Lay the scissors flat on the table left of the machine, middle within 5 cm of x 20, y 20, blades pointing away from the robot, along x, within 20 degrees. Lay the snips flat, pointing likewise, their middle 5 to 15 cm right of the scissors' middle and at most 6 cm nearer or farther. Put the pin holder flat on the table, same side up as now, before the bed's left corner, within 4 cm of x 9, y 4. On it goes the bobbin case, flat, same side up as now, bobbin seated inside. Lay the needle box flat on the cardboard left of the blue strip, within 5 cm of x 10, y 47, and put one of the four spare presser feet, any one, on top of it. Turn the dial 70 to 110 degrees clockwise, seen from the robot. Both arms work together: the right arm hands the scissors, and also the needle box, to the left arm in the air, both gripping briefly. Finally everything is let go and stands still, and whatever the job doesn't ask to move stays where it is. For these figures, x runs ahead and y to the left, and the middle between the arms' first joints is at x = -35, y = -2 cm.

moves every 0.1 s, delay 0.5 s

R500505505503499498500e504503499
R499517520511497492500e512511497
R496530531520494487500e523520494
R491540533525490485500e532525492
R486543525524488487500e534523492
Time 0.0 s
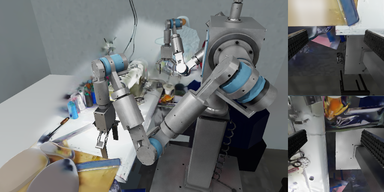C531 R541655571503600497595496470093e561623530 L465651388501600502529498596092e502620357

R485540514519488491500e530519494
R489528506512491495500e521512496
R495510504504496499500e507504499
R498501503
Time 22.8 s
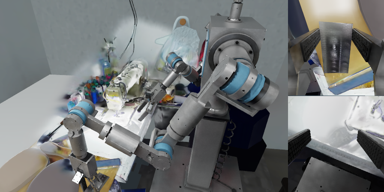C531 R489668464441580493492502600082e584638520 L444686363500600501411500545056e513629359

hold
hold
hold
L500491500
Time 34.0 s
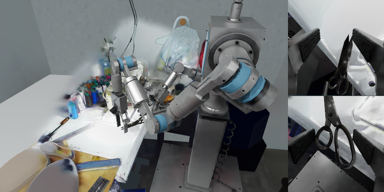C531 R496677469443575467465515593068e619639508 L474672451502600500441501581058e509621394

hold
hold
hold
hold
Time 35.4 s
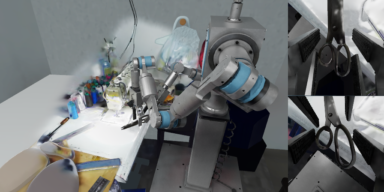C531 R496677469443575467465515593068e619639508 L489678466501600500451500587058e513621400

L500500500500500500460
L499500501500500500464
L500500500500500500464
L500499500500500500464
hold
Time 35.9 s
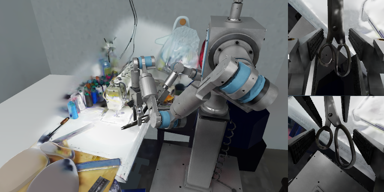C531 R496678469443575467465515593068e619639508 L489679466501600500451501587036e513621400

hold
hold
hold
R501500500500500500518
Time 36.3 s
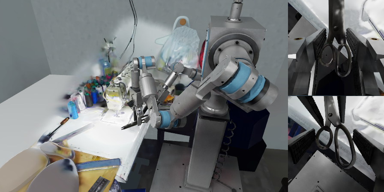C531 R496678469443575467465514593068e619639508 L489679466501600500451500587036e513621400

R500500500500500500518
R500500500500500500516
R500500500500500500505
hold
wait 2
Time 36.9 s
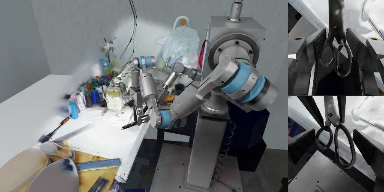C531 R496677469443575467465514593080e619639508 L489679466501600500451500587036e513621400

R502490502
R505481503
R507482509500500500460e491508519
R508486514500500500460e490512530
R504494511501500500471
R501500502500500500490
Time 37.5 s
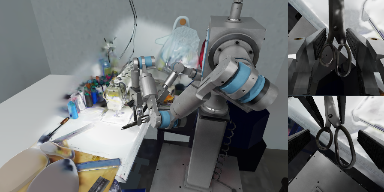C531 R496676469443575467465514593084e618640508 L489679466501600500451500587036e513621400

hold
hold
hold
hold
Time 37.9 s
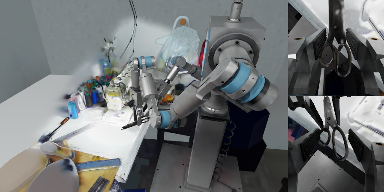C531 R499670473443575467466515593047e616642514 L489679466501600500451500587036e513621400

L498501500e500500499
L495502498500503500490e498500498
L489504494500507500490e496500495
L483505491500509500490e494499492
L479506489500511500490e492498490
L474506486500513500490e490497488
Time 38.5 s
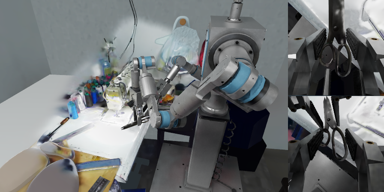C531 R499669473442575467466515593041e616642514 L489679466501600500451501587036e513621400

L471506484500514500490e490497487
L469506482501515500490e489497486
L467505481501516501490e489497484
L466504480501516501490e489496485
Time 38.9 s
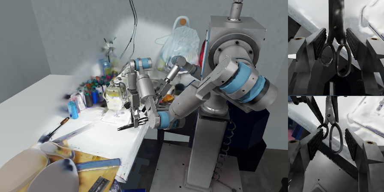C531 R499669473442575467466515593041e616642514 L484681463501600499462501592036e511621398

L467504480501516501490e489495486
L468503479501515501490e490495485
L469501480501514502490e491495487
L471500482501513502490e492495488
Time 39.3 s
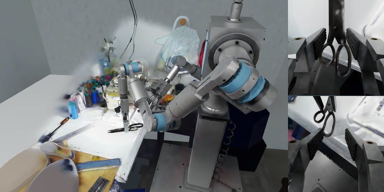C531 R499669473442575467466515593041e616642514 L470684455500600500488500599036e506619392

L476500484501511501490e493495490
L480499486501509501490e494496491
L485499490500506501490e495497493
L491500494500503501490e497498496
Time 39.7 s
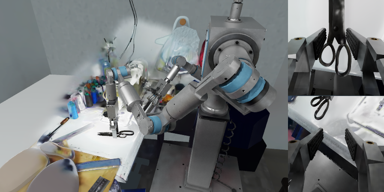C531 R499669473442575467466515593041e616642514 L458685447499600502510499599036e502618386

L497500498e500500498
hold
hold
hold
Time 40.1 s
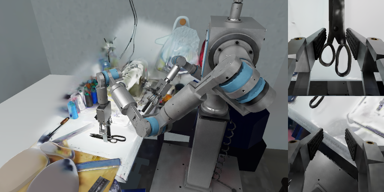C531 R499669473442575467466515593041e616642514 L448685441497600503526498597036e500616382

hold
L500504500
L500508500
L499509500
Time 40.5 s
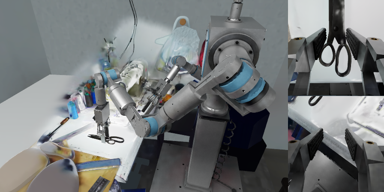C531 R499669473442575467466515593041e616642514 L446685439497600503528498596036e499615381

L500509500
L500505500500501500518
L500501499500501500518
L500500500500500500516
L500500500500500500505
hold
